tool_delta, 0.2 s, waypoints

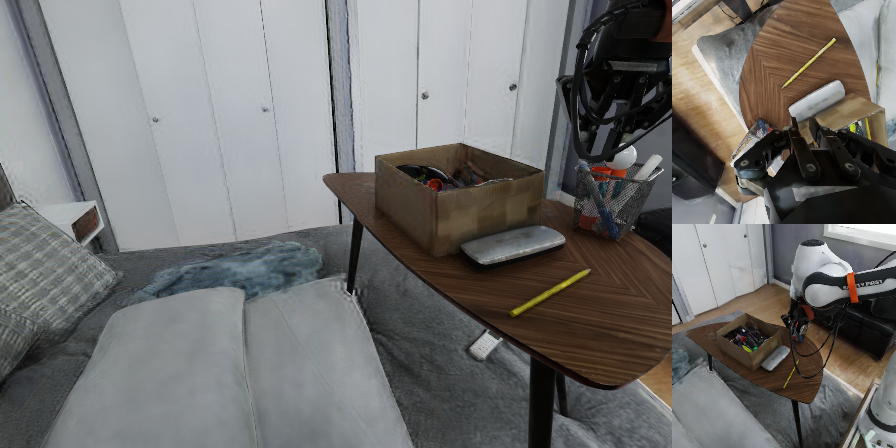R 323 146 499, -3 99 13, -98 -6 17, 25. Camera 319, -2 42 91, 100 5 0

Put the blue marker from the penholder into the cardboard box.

R438475497496501441499
